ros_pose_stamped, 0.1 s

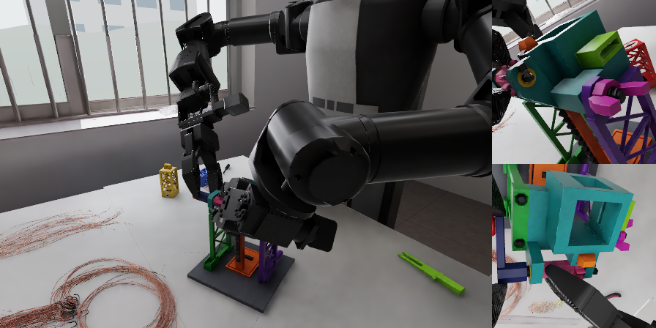R 444 -52 176, 29 62 -73, 77 31 56, 67. L 446 6 193, -25 -87 -42, 55 22 -80, 18. Camera 712 435 479, -57 -73 -38, -79 61 1
right_pose: {position: {x: 0.4443, y: -0.0520, z: 0.1759}, orientation: {x: -0.462, y: -0.808, z: -0.364, w: 0.030}}
right_gripper: {position: 0.0674}
left_pose: {position: {x: 0.4457, y: 0.0062, z: 0.1928}, orientation: {x: 0.315, y: 0.780, z: -0.537, w: 0.057}}
left_gripper: {position: 0.0178}

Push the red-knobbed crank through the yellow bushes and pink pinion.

right_pose: {position: {x: 0.4354, y: -0.0414, z: 0.1771}, orientation: {x: -0.452, y: -0.811, z: -0.370, w: 0.040}}
right_gripper: {position: 0.0538}
left_pose: {position: {x: 0.4460, y: -0.0009, z: 0.1977}, orientation: {x: 0.320, y: 0.775, z: -0.541, w: 0.061}}
left_gripper: {position: 0.0028}
